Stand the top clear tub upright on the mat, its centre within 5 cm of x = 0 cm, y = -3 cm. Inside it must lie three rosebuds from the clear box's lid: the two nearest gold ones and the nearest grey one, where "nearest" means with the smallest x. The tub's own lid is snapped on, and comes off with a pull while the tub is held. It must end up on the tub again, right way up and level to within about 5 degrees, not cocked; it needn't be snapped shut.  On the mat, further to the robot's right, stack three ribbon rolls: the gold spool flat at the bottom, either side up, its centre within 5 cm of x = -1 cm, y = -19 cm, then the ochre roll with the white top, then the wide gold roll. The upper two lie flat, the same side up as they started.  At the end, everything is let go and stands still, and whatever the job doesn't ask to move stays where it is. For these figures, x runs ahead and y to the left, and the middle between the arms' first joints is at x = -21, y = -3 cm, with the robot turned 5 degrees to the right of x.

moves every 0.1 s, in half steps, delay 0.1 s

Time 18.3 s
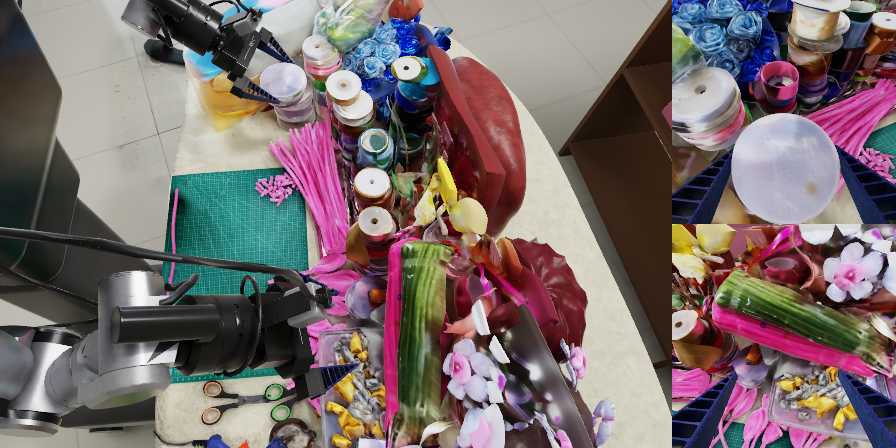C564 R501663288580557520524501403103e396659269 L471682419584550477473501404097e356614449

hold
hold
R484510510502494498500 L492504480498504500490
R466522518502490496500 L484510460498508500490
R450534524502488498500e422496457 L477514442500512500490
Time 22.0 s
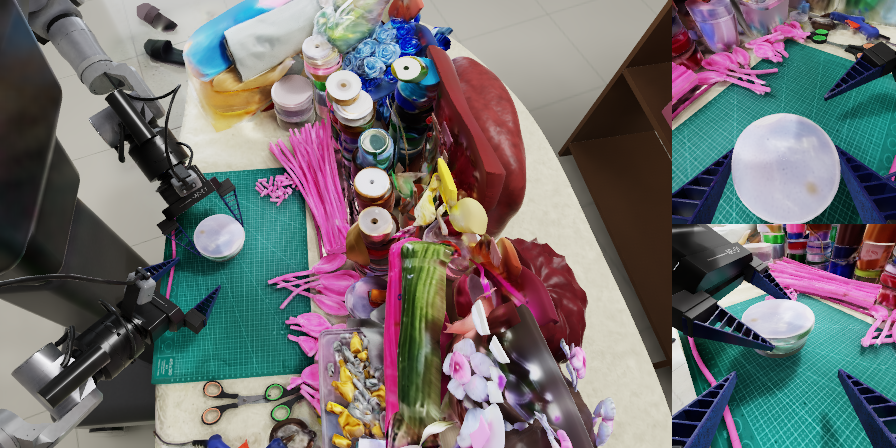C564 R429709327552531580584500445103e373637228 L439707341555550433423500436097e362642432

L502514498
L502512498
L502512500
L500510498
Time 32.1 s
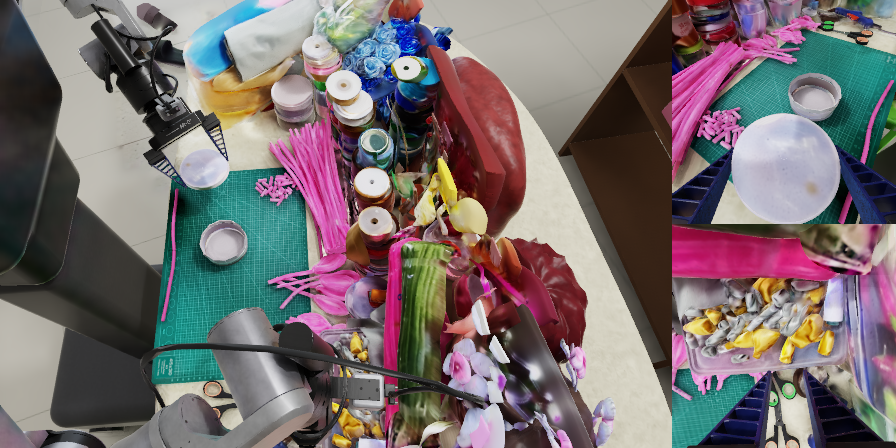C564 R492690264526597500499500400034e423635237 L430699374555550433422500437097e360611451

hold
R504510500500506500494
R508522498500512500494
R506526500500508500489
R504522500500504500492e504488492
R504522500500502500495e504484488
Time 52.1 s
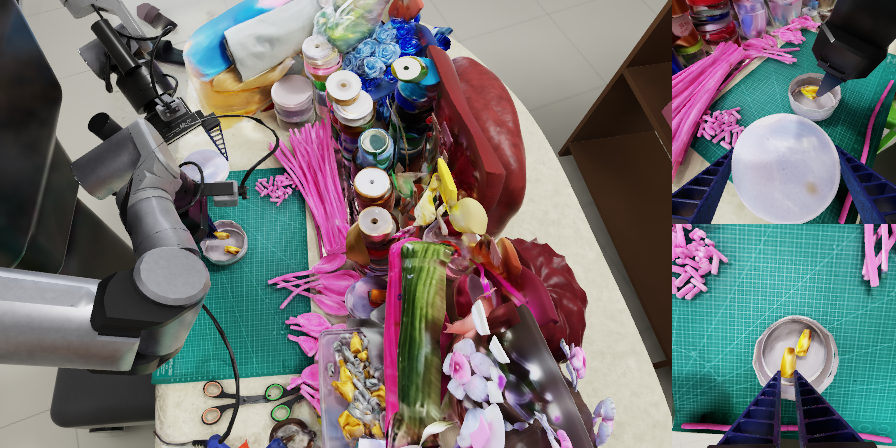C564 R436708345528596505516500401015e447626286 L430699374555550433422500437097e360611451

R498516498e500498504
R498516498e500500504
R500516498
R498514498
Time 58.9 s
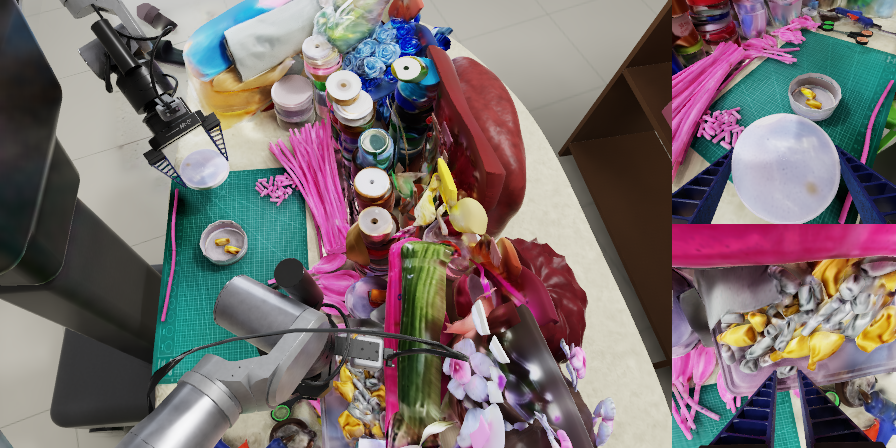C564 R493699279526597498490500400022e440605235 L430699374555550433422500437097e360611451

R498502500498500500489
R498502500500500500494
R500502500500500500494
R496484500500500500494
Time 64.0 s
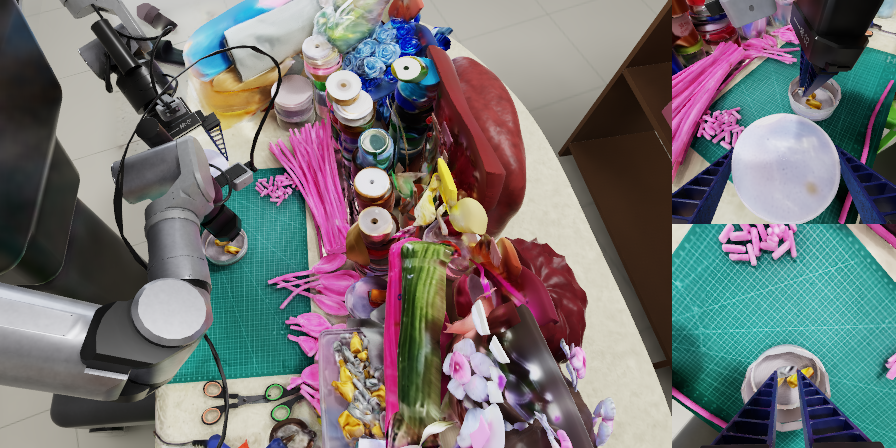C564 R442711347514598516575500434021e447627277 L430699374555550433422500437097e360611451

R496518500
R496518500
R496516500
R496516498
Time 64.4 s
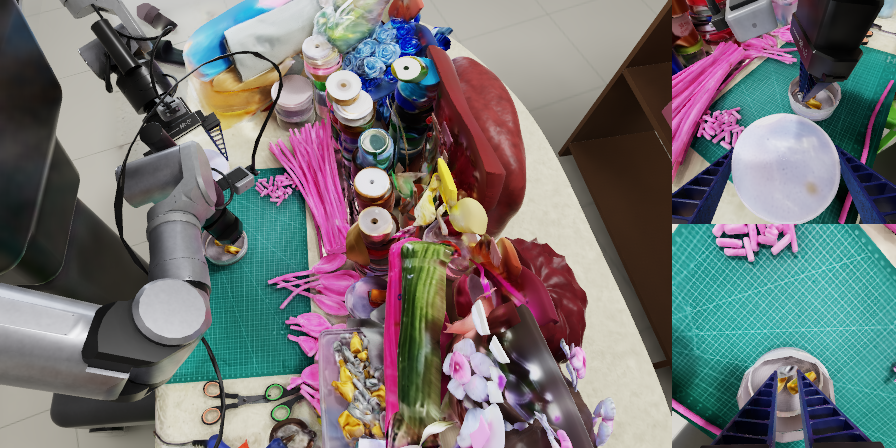C564 R442714347514598516575500434021e446628278 L430699374555550433422500437097e360611451

R496512498
R496508498498498500514
R496504500500498500509
R496502500
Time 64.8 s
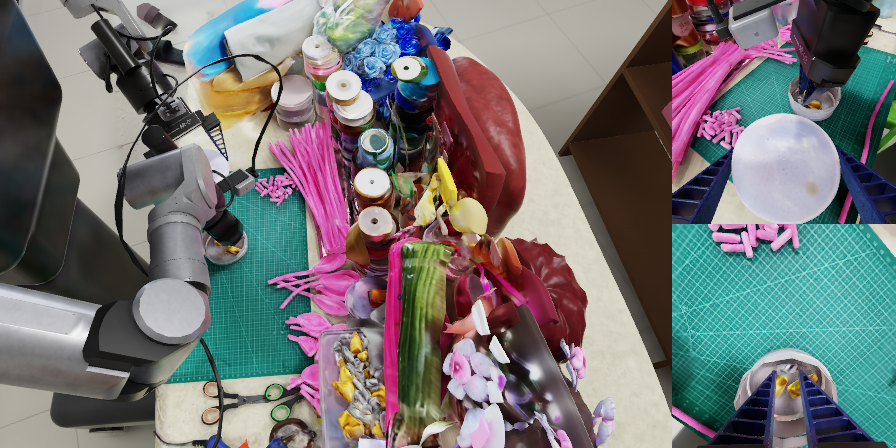C564 R442715347514598516575500434025e446629278 L430699374555550433422500437097e360611451

hold
R498504498
R498504498
hold
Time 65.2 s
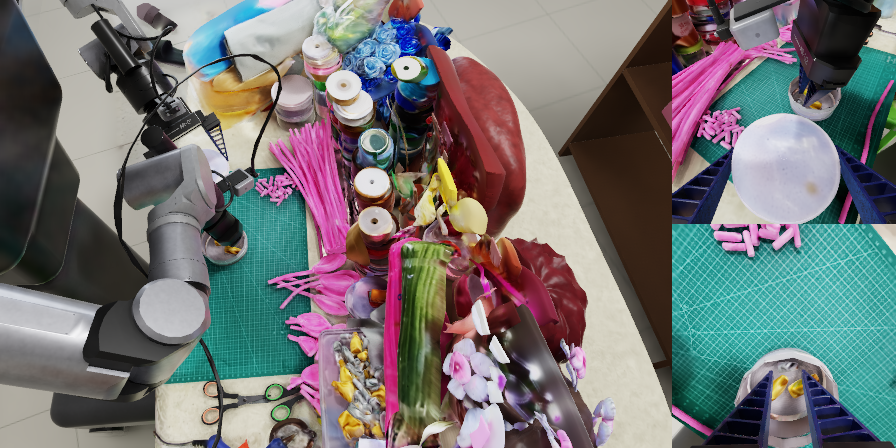C564 R442716347513598516576500435030e446628278 L430699374555550433422500437097e360611451

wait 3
R500478500
R500456500
R508434510
R514428514
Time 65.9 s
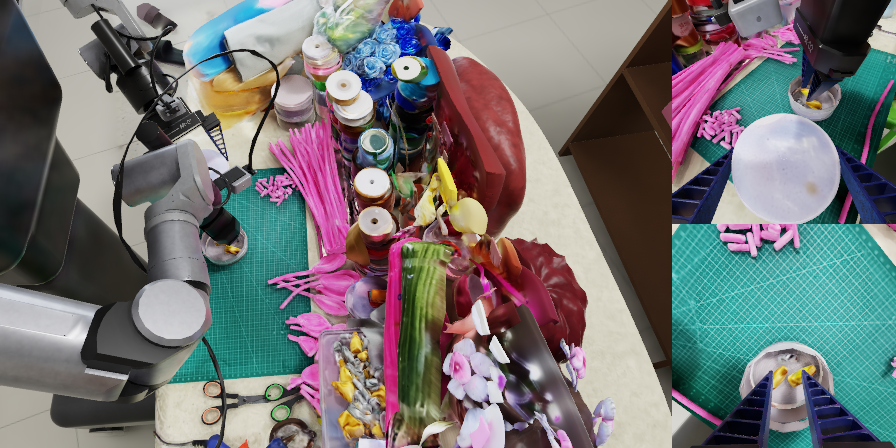C564 R441711346513598515576500435030e447626277 L430699374555550433422500437097e360611451

R518424516
R530434526508502492509
R540444538512502486509e506490504
R542450538514502486505e502494504
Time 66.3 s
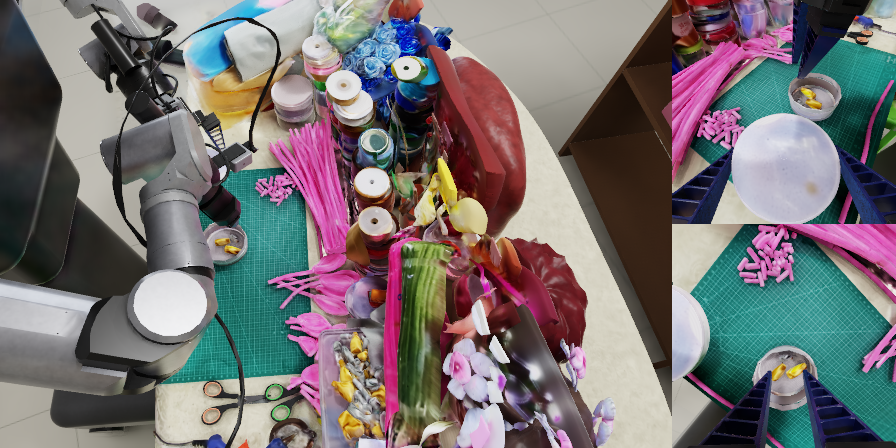C564 R446697350517597518575499434035e450621278 L430699374555550433422500437097e360611451

R526466528510502492500
R530470528508502492509
R542462538512502490509
R550456546514502488505
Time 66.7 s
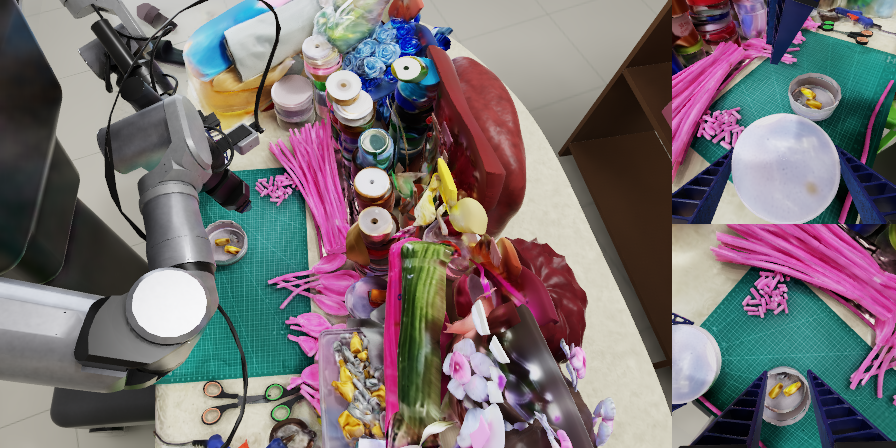C564 R452690357523594525575499433044e451619279 L430699374555550433422500437097e360611451

R534470530510502490500
R534470532510502490509 L504502488
R540464540512502490509 L508504476
R550456546512502488505 L510500468
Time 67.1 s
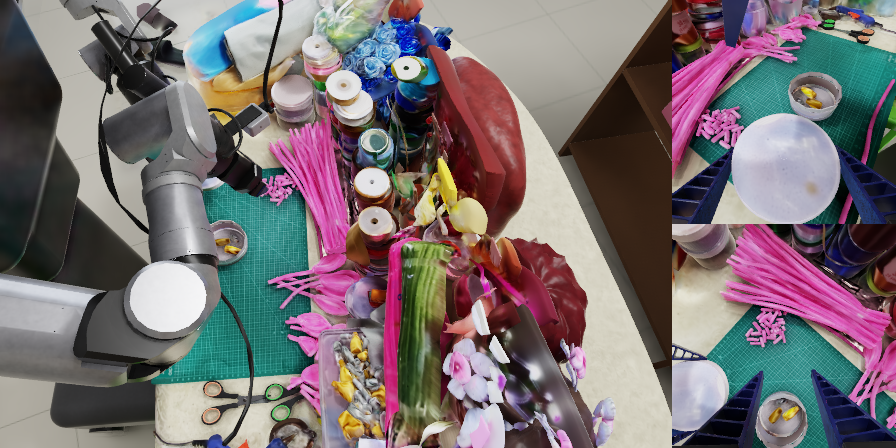C564 R460684364530590532574499432052e452617281 L431699373555551433423500437097e360612451

R532468530508502492500 L506500480
R532468530510502492509e500500510 L510502466
R542462540512502490509 L515506448
R546460544514504488505 L519502436
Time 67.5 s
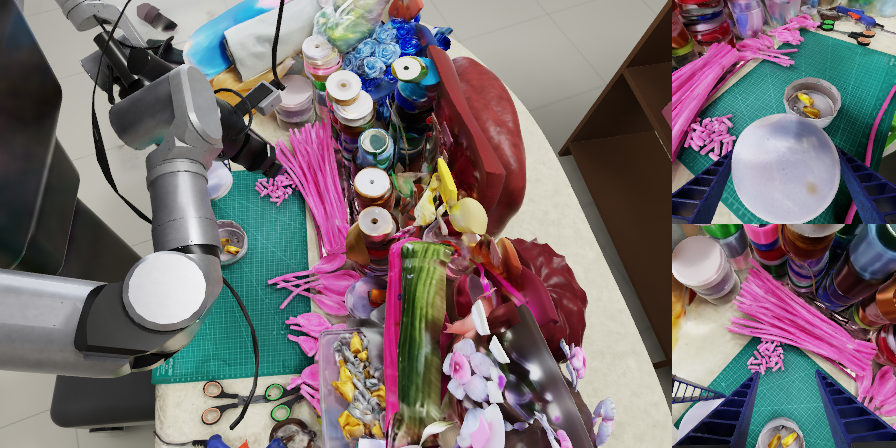C564 R468677371537585538573499431060e452615283 L432700367555551433423500437097e360618449

R532470530510502492500 L512502458
R532470530508502492509 L514502456
R542462538510502488509 L517508444
R546456544514502488505 L521504434
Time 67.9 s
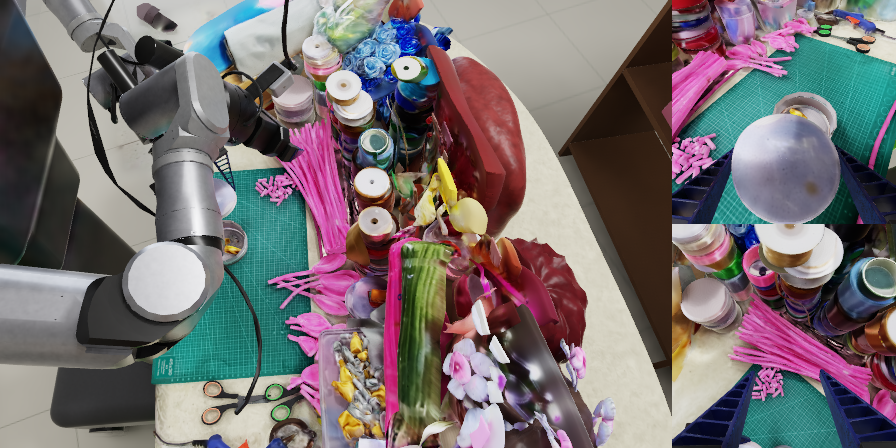C564 R476671378543579543571499430069e453614285 L435702357555551433423500437097e360627444

R532470530510502492500 L514502456
R534470530508502492509 L512506464
R540462538512502490509 L512512460500500498490
R544458538512502488505 L512510458
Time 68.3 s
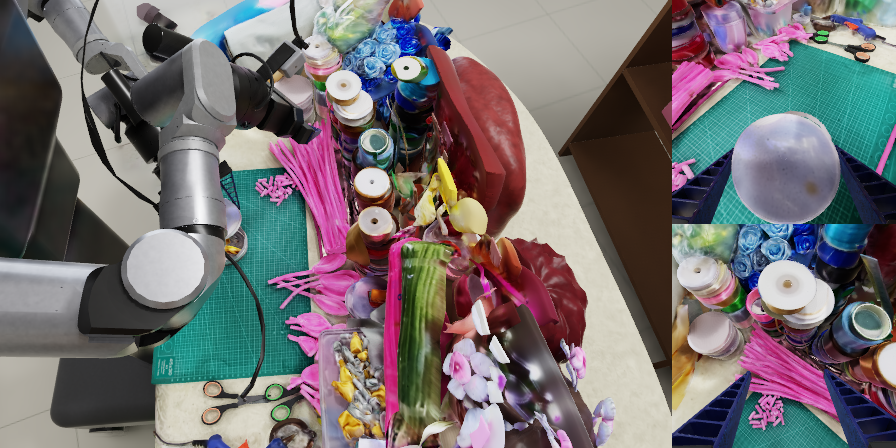C564 R484665385549573548571499429077e453613288 L438703347555550433423500437097e361636438

R528472526508502492500 L508508472
R522476522506500494505 L504516484
R522478522506500494505 L504522490
R522478520506502494500 L502522492
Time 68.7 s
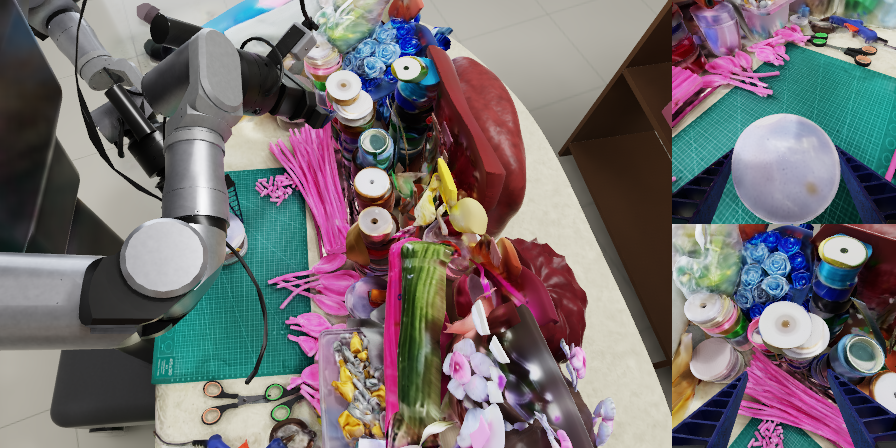C564 R490659390553567552570499429082e453611291 L440706342555550433423500437097e362641434

R512484514e504482506 L504512494
R506490508e506480502 L502514496
R502496502 L502514498
L500514500
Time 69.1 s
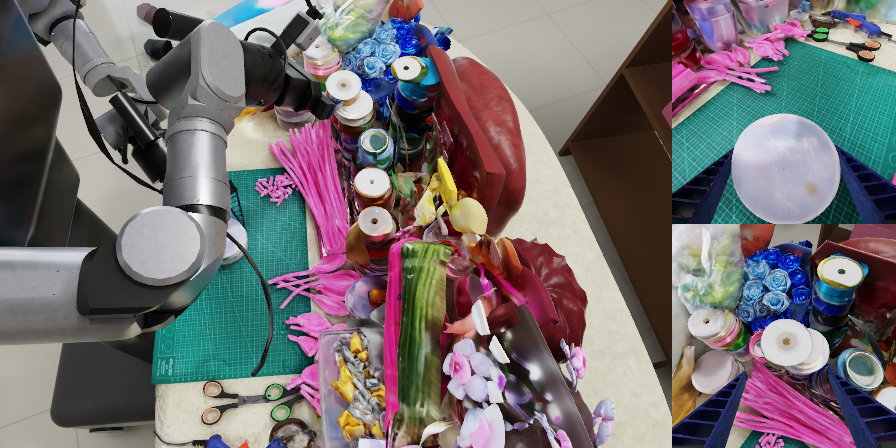C564 R492657392555565553570499428083e453609292 L440709341555550433423500437097e362643432

L500510500
L500508498
L500510498
Re504484498 L500514500
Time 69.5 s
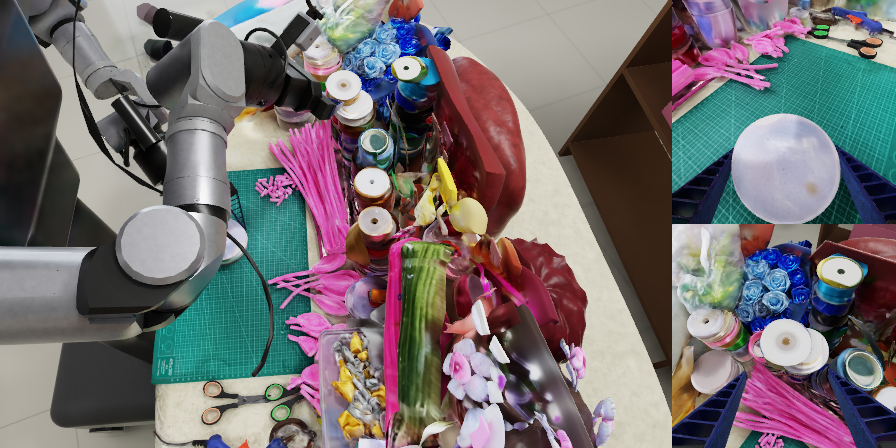C564 R492657392555565553570499428083e453609292 L440711340555549433423500437098e363643431

Re504484496 L500516502
L498514504
L496512504
L498506502
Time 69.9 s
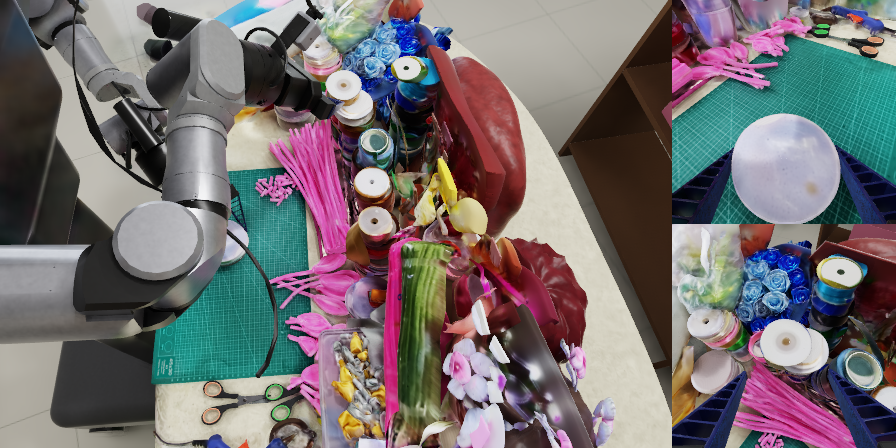C564 R492657392555565553570499428083e454607292 L440712340555549433423500437097e363644431

L498506502
L498506502
L498506502
L498506502
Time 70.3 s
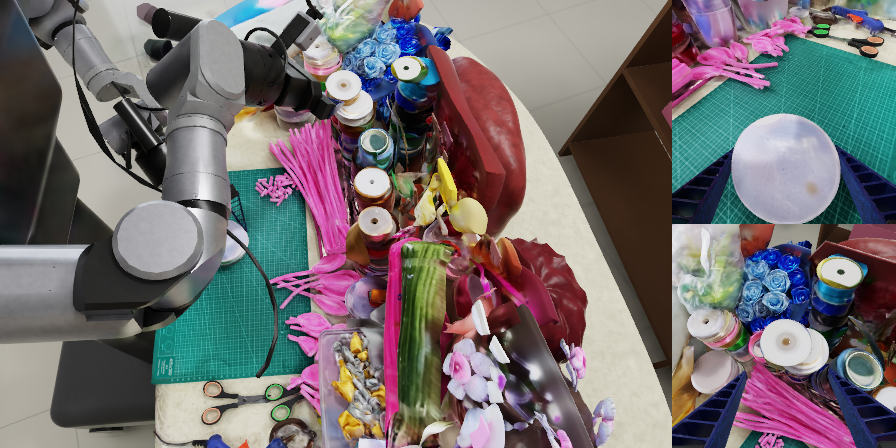C564 R492657392555565553570499428083e454607292 L440712340555549433423500437097e363644431

L498506502
L498506504
L498506504
L498504502
L498504502
L498506502
R510510508 L498504502500500500514
R518518516 L498506502500500502506
R522526520 L496486506500500502505
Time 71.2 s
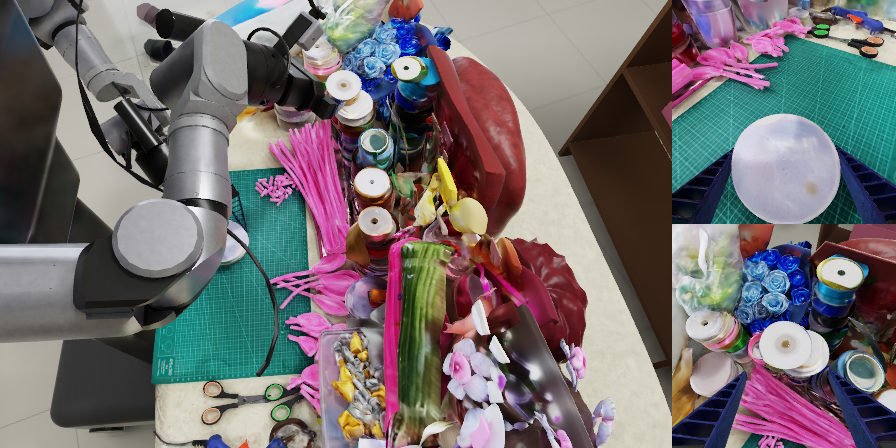C564 R493658394555564553570500428083e453607293 L440713340555549433423500437100e363644431

R522528520 L496460508
R522526516 L490456530
R518524514 L485462552
R514520510 L488470548
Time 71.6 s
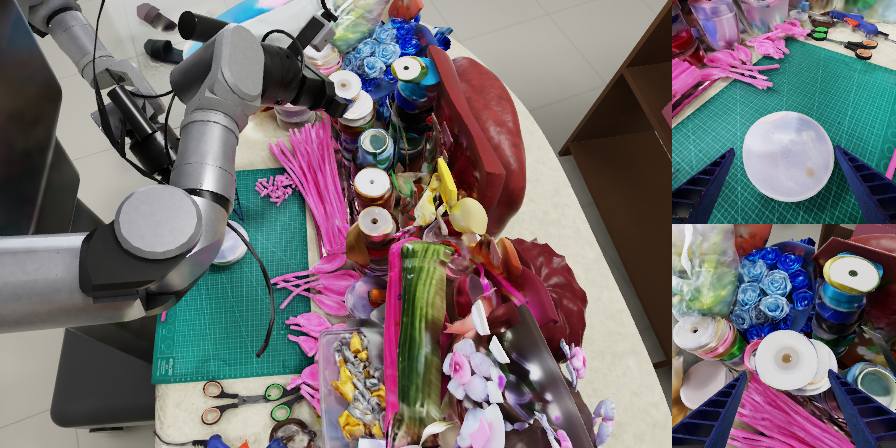C564 R498662398555564553570499428083e452609297 L438707345555550433422500437102e362639436

R510516508e498492510 L490478548
R508516508e500490510 L487484560
R508512508 L487488568
R506508506 L487488566
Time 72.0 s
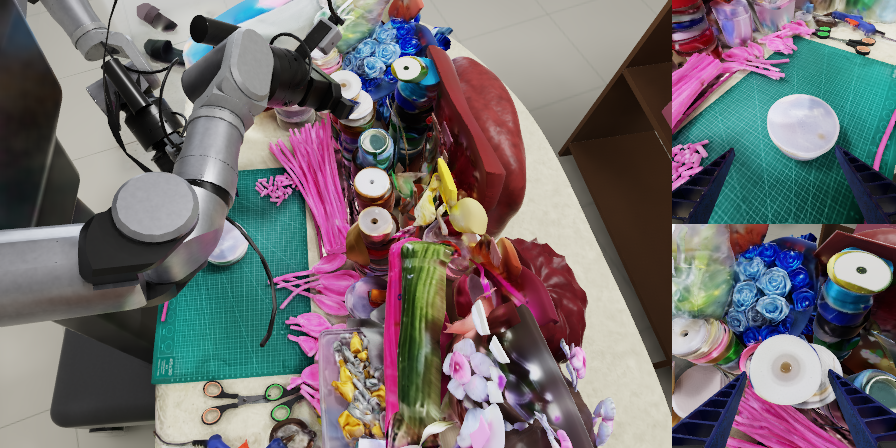C564 R500666400555564553570499428083e451608300 L436703357555549432422500437102e361628444

R504506504 L487488568
R502504504 L487492562
R500502502500500500460 L490492550
R498502500500500500460e504486500 L492492542
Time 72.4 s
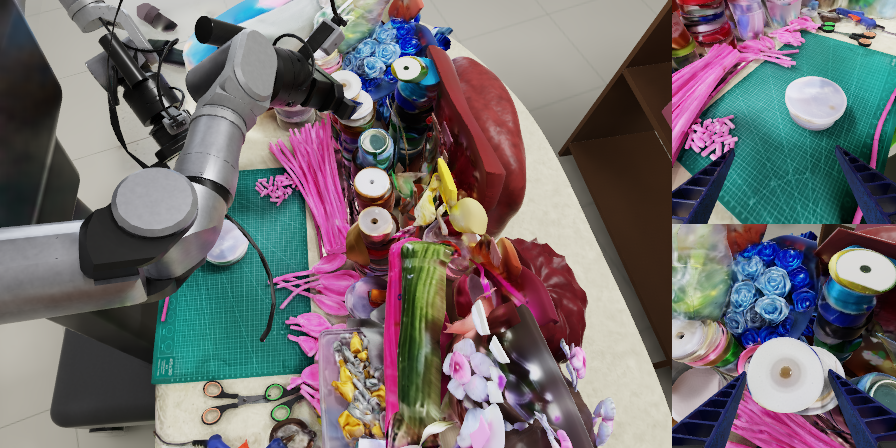C564 R501667400555564553569499428083e450608301 L433701369555549432422500437102e361618449

R498502502500498500460e504484500 L496496526
R496488498500498500460 L498498508
R492478498500500500460
R492474502500500500460
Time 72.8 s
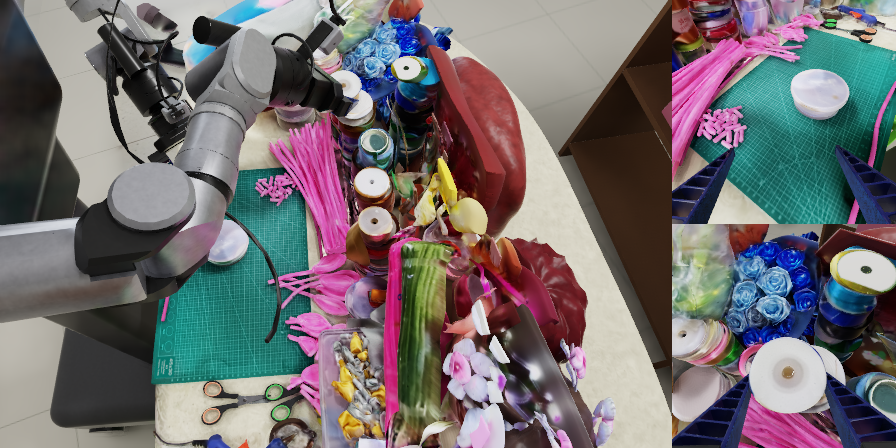C564 R500666400555565553570499428067e451606301 L432701375555550433422500437102e362613451

R496482504 L502496498
R498486502 L502496498
R498486500
R496484502
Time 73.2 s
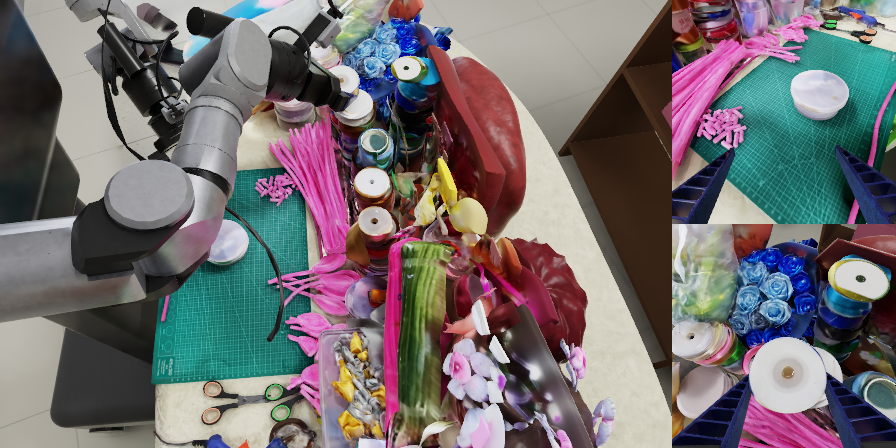C564 R499663400555565553570499428067e452604301 L432701375555549433423500437102e362613451

R496484500e504476498
R496486500e504474498
R498486500
R498492500
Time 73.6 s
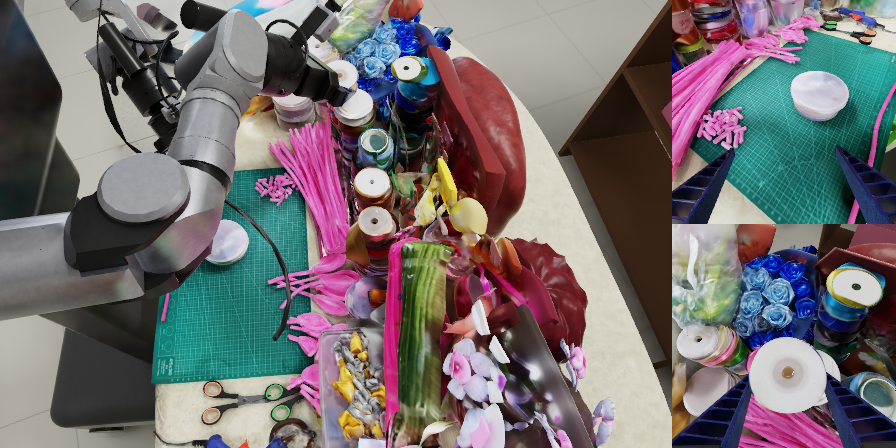C564 R499660400555565553570499428067e452601301 L432701375555549433423500437102e362613451

R498496500
hold
hold
hold
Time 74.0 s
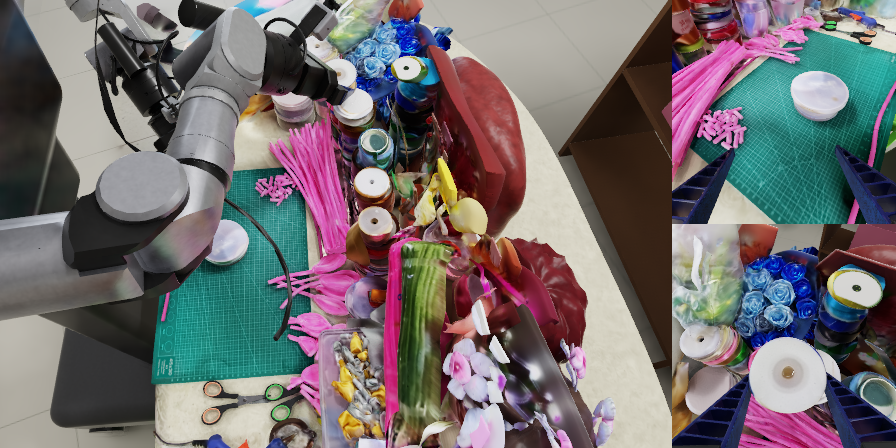C564 R498659400555565553570499429067e452600300 L432701375555549432423500437102e362613451

hold
hold
hold
hold
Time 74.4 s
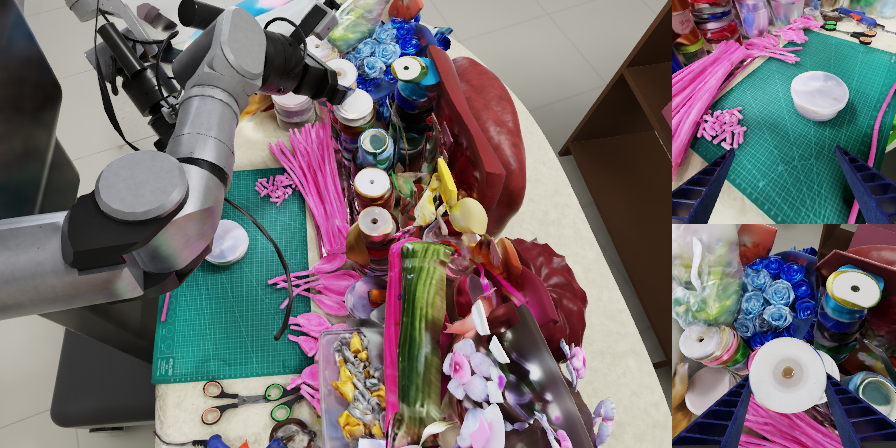C564 R498659400555565553570499428067e453600300 L432701375555549432423500437102e362613451

R488504484
R476510466
R464520450
R459524444
R457524442500496500490
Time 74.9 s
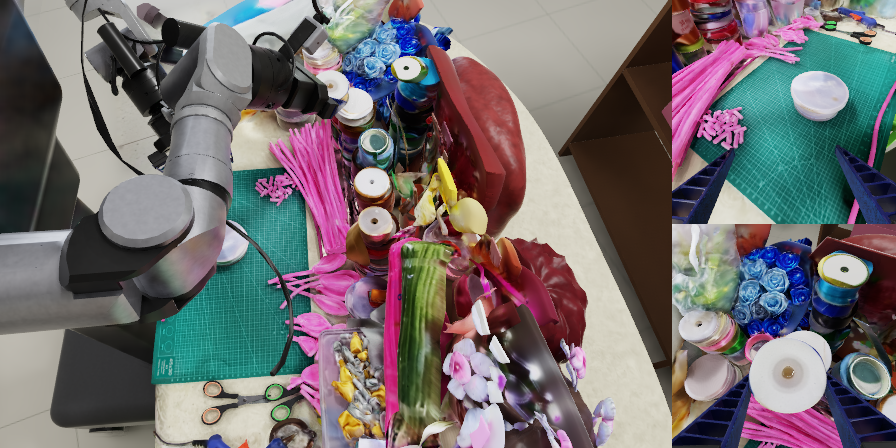C564 R494661393555564553569499428067e454601293 L432701375555549433423500437102e362613451

R472516466
R472516464
R466516452
R459526440
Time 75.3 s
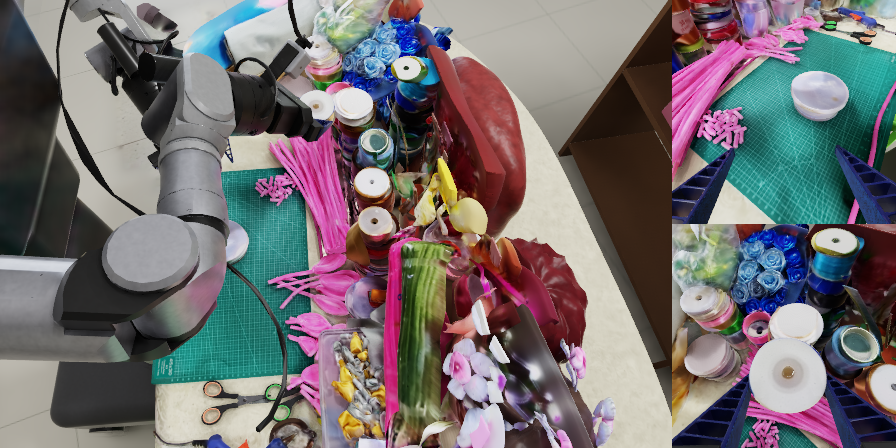C564 R487663383555564554570499429067e456603283 L432701375555549433423500437102e362613451

R468518462
R470518460e494524460
R466520450500498502490e491528448
R461526442
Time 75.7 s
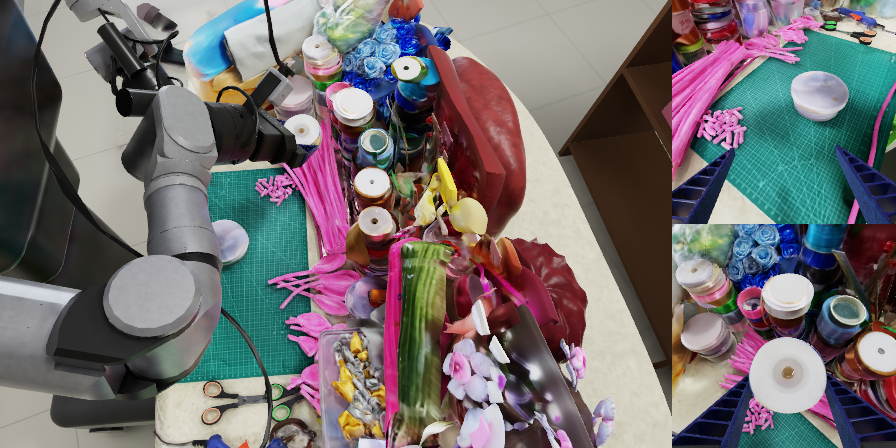C564 R481667373555564554571499429067e455606275 L432701375555549433423500437102e362613451

R472514462
R470520460
R468520450
R461530438498498500490
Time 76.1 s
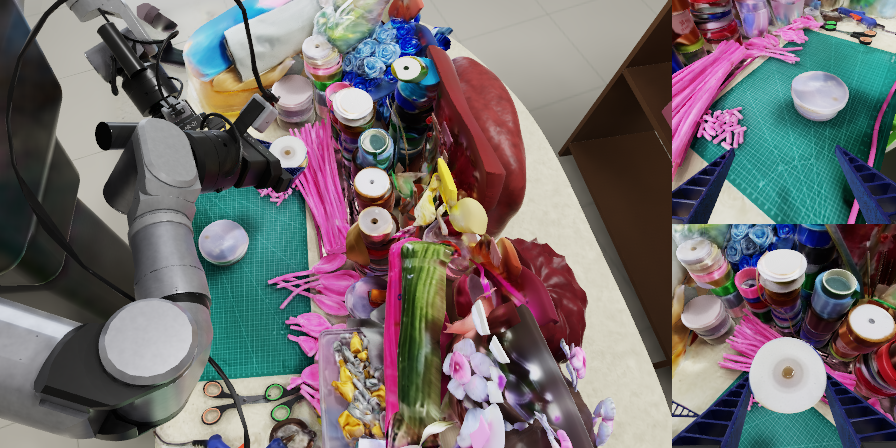C564 R475670364554564555571500430067e453610265 L432701375555549433423500437102e362613451

R470520460
R470522460
R468522450
R463530438500498502490e465526436
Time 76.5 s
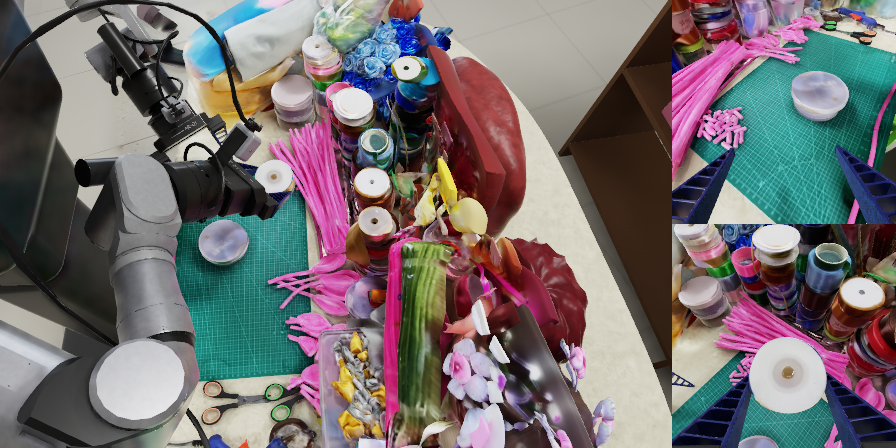C564 R470674356554563555572499431067e451612258 L432701375555549432423500437102e362613451

R472522458e472520452
R472522460
R468524452
R463534440498498504490
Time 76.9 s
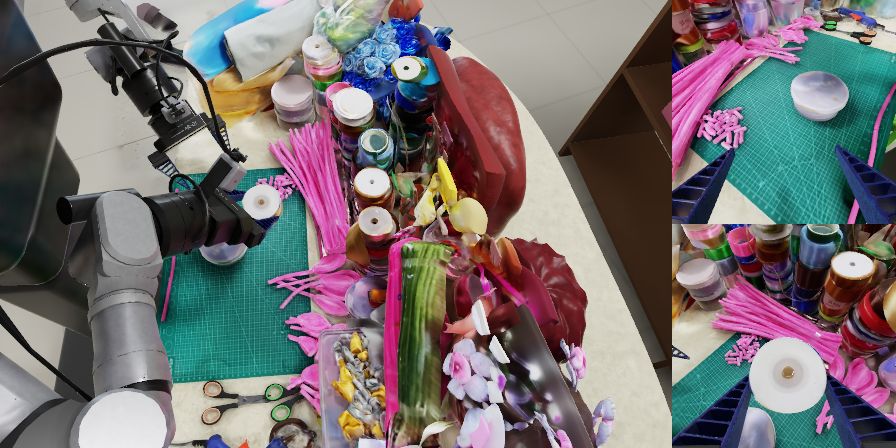C564 R464679344554563556573499431067e444615246 L432701375555549432423500437102e362613451

R472524460
R476524460e462510458
R472528450e451510446
R467536438500500502490
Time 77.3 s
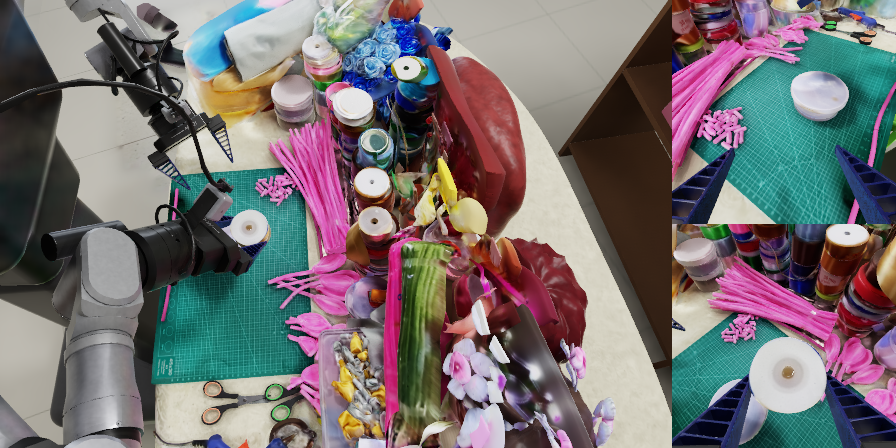C564 R458684335552564556574499432067e437616236 L432701375555549432423500437102e362613451

R474526460
R476530460
R476532452500498500490
R471544436
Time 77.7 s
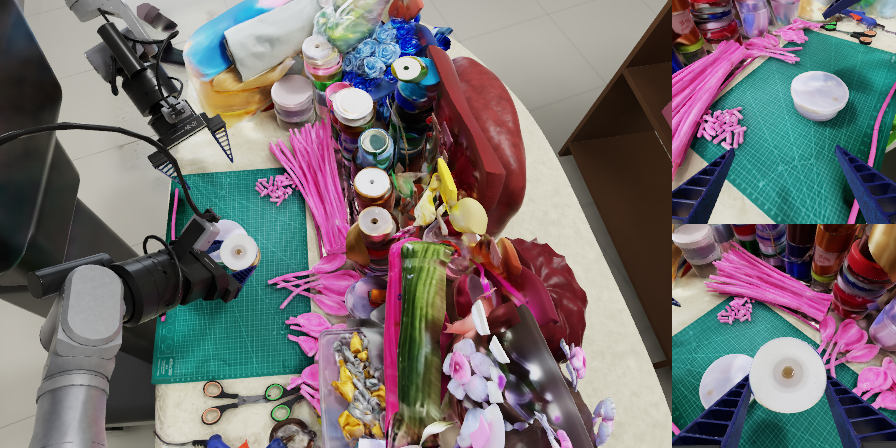C564 R454689325552563557574500433067e429615227 L432701375555549432423500437102e362613451

R478530456
R478530458
R476532452500498500490
R471544436
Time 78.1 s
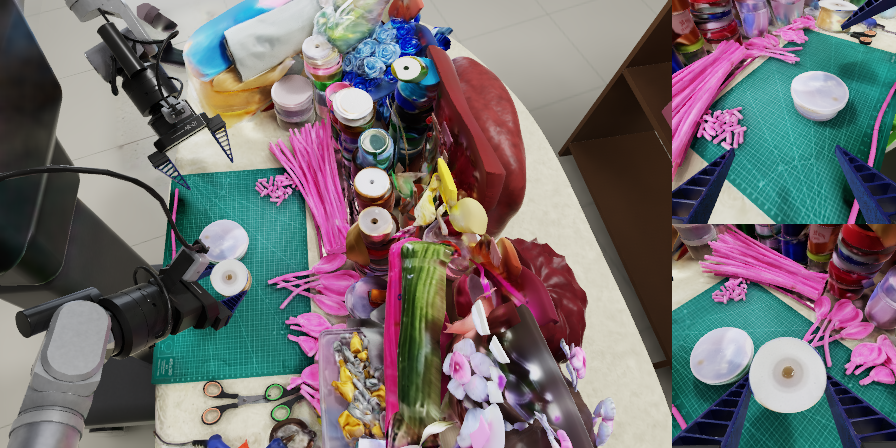C564 R449695316551563558575500434067e421613221 L432701375555549432423500437102e362613451

R480532456
R480536460
R482538460500498500490
R484540458
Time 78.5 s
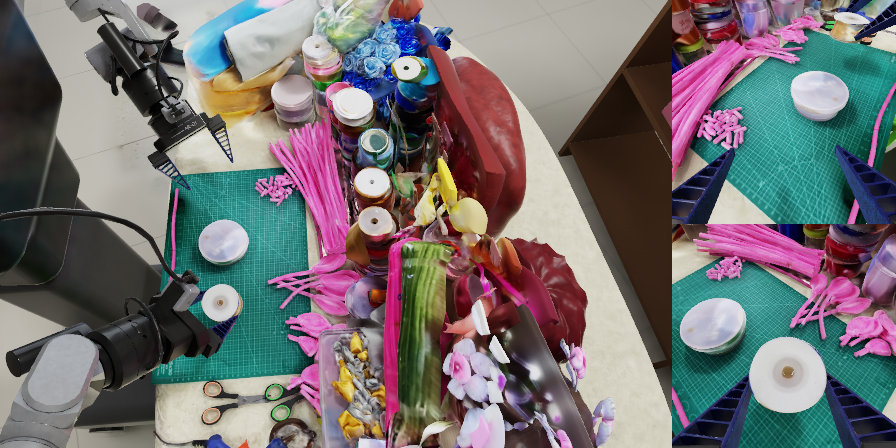C564 R445702307551564558576500434067e413612217 L432700375555549432423500437102e362613451

R492536476e472514494
R496534488e478520500
R498530492
R498520494
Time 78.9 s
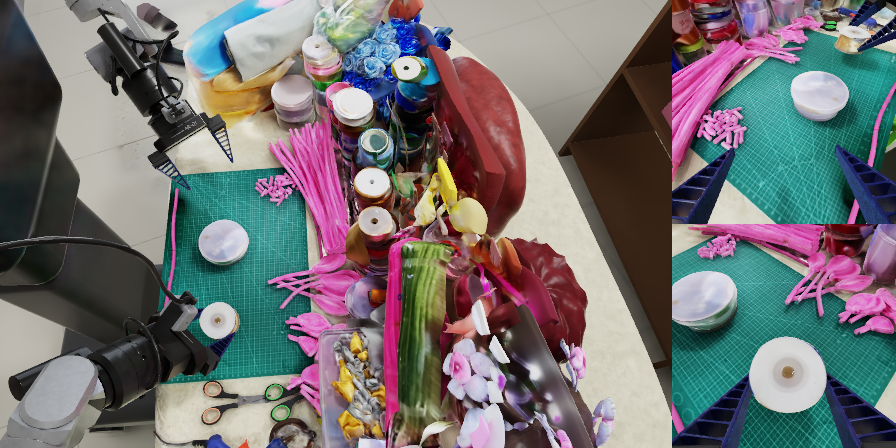C564 R443709302550564558576500435067e409614216 L432700375555549432423500437102e362613451

R500518496
R502516498
R500514500
R500514500
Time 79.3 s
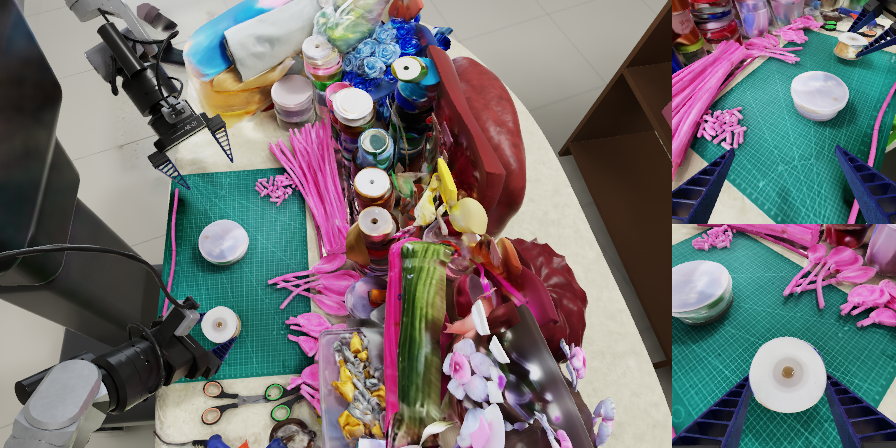C564 R443713301550564558576500435067e408616216 L432700375555549432423500437102e362613451

R500514500
R502510500
R500508500
R502508500
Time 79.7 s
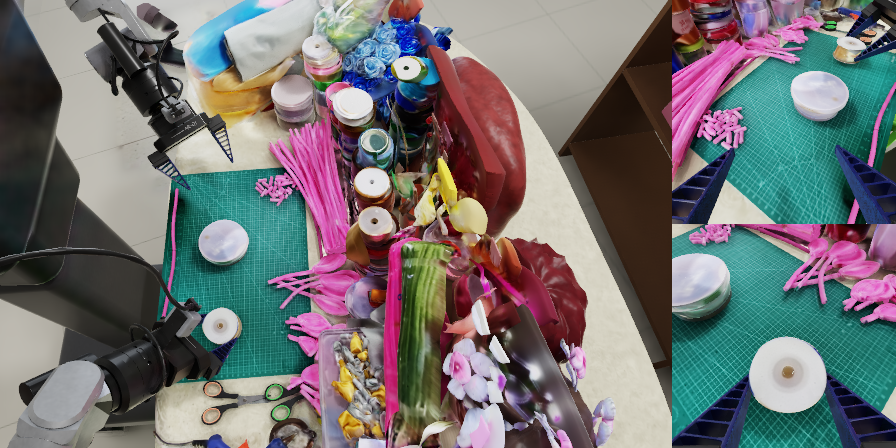C564 R443715301550564558576500435067e408618217 L432700375555549432423500437102e362613451

R500504500500500500518
R500500502500500500518
R500500500500500500515
hold
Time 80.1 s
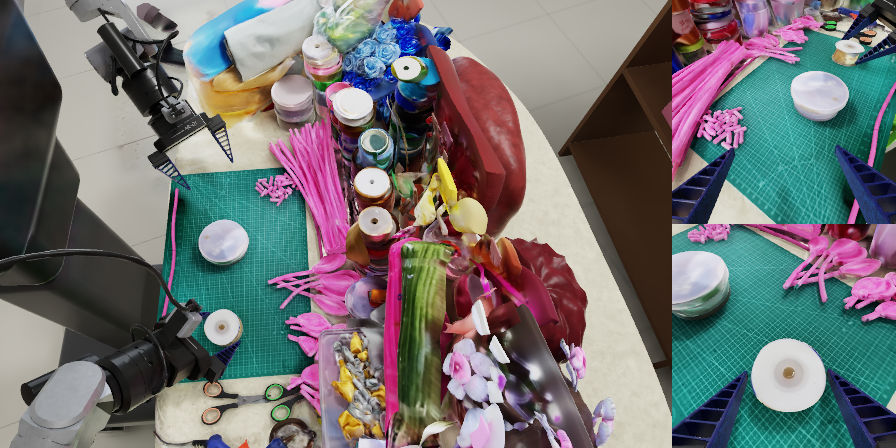C564 R443716301550564558576500435082e408618217 L432700375555549432423500437102e362613451

hold
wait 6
R498478498
R496456496
R510424508498500502500
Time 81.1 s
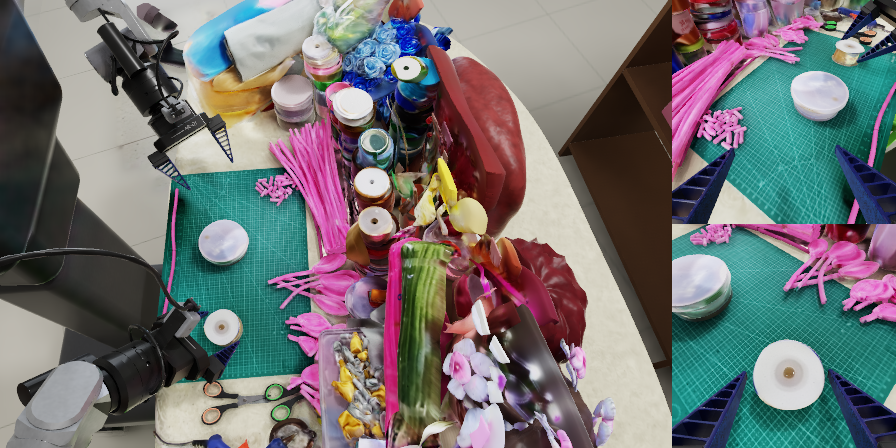C564 R442713301550564558576500435083e408616216 L432700375555549432423500437102e362613451

R518402520496502504500
R540396546496504506500
R549408560494504508500
R561408569492502508495
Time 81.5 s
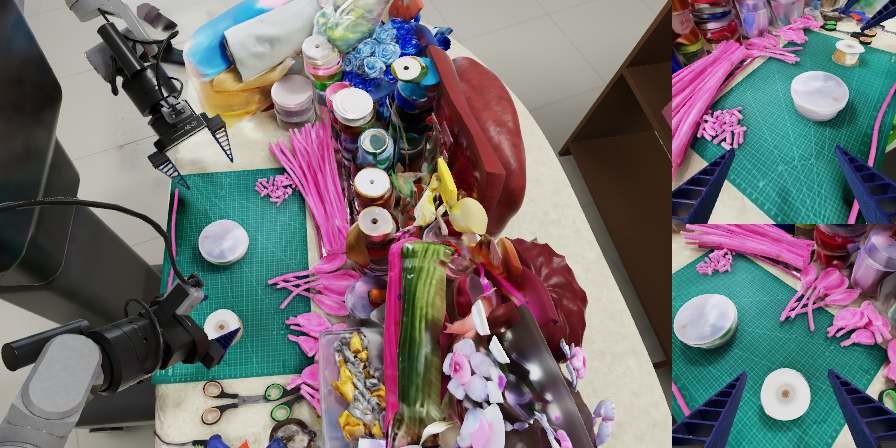C564 R448696305548570553573501432083e416605217 L432700375555549432423500437102e362613451

R563410567490502508495
R575416571490504506495e591470565
R579426573490504508500e587470575
R575444561492504506500
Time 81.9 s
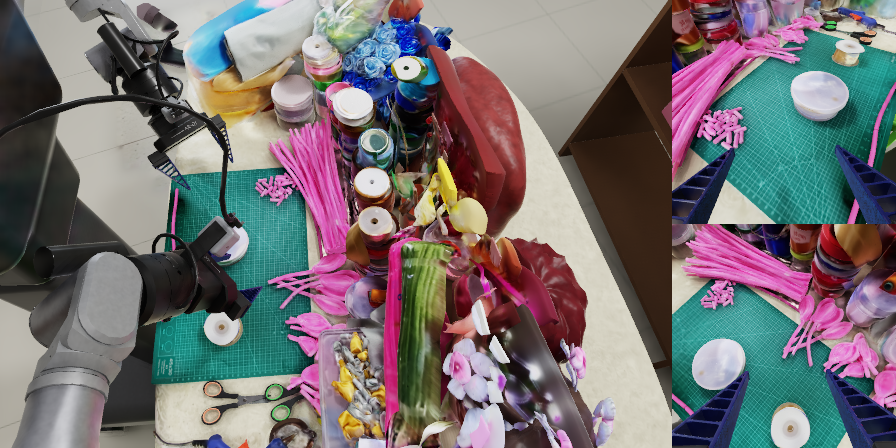C564 R460680318543578545570502429079e434599228 L432700375555549432423500437102e362613451

R570458549494504502500
R562470543492504504500
R546476530
R548480530496502500500
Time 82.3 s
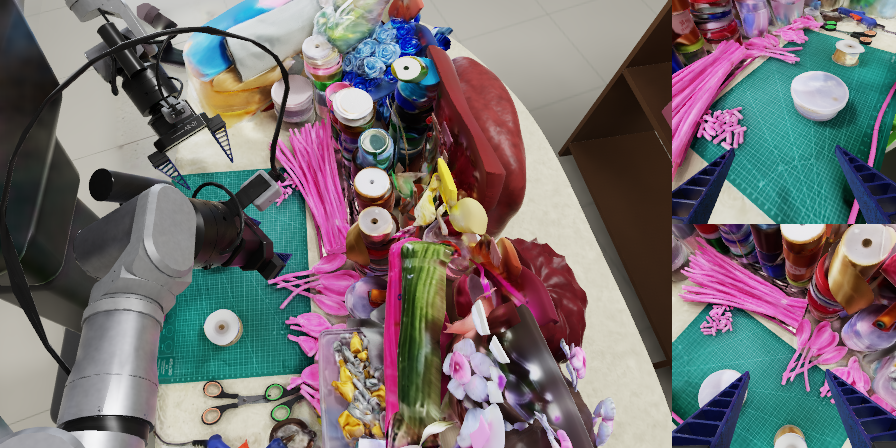C564 R472673328541582540569501427078e446594240 L432700375555549432423500437102e362613451

R550486534494504506500
R564478543494504504500
R548484528496504502500e518502540
R548488528496504502500e516508540
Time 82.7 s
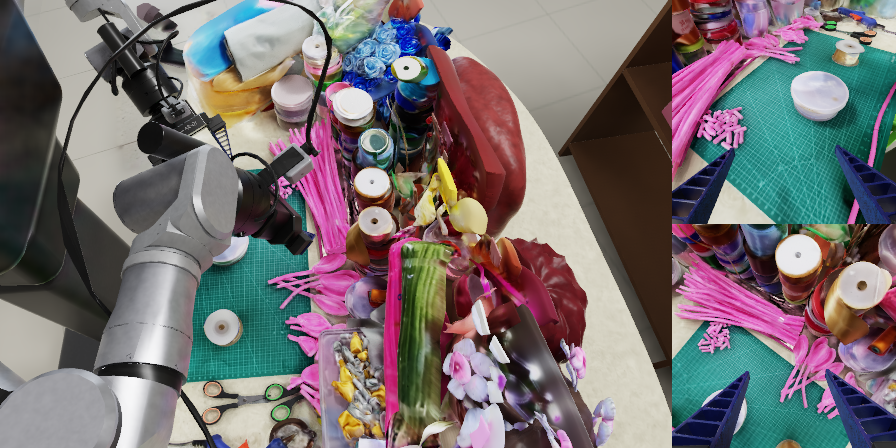C564 R482670336539585536567501426078e451592250 L432700375555549432423500437102e362613451

R552494535494504506500
R562488541494504504500
R546488528
R544492526496504502500
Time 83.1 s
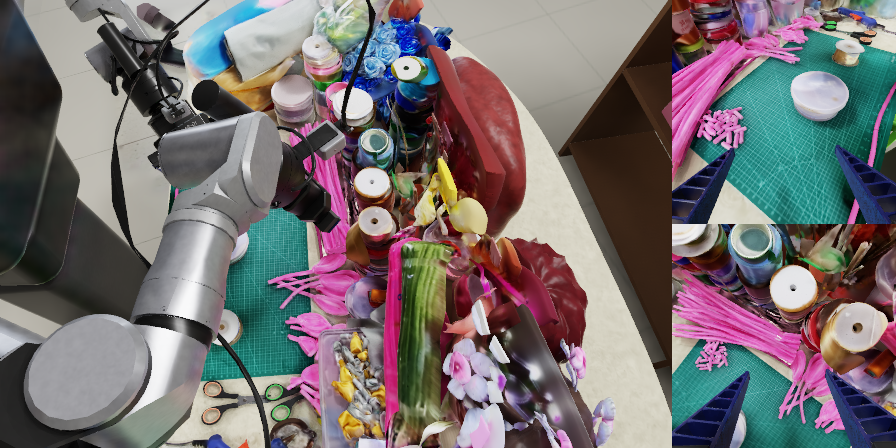C564 R491668343536587532566500425078e455592260 L432700375555549432423500437102e362613451

R546494528496504504500
R546492530496504504500
R538494522
R530494518e504510534
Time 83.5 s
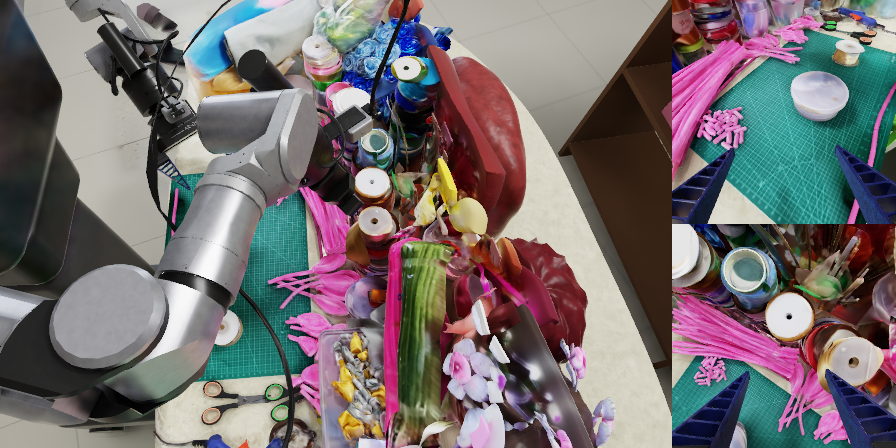C564 R500668348534589529564500423078e456593270 L432700375555549432423500437102e362613451

R524496512498502502500
R518500512
R514500508
R512496508
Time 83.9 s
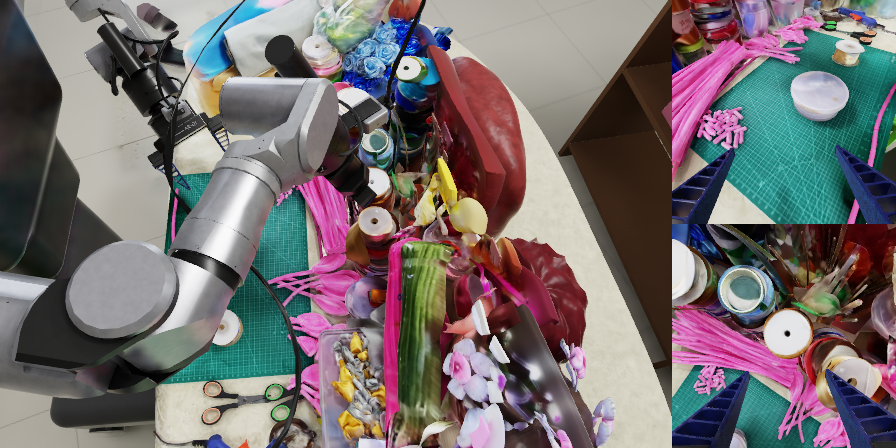C564 R504667351534590528564500423078e457594275 L432700375555549432423500437102e362613451

R512496508498500502500
R512496508
R512496508
R508498506
